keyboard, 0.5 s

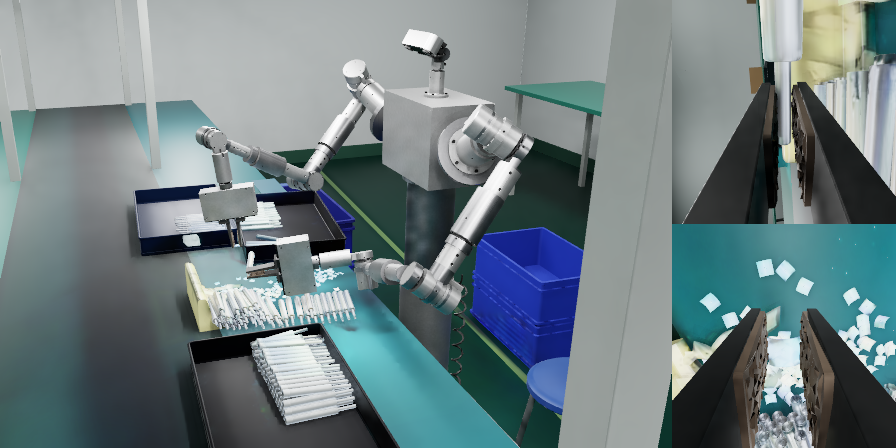R -281 728 1848, 12 99 1, 99 -13 6, 13. L -220 749 1679, -99 14 -7, 14 99 1, 6. Camera 856, 0 34 94, 100 0 0

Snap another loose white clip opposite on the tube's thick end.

R> d32 r21 s8 x3 L> a3 r4 w43 x3
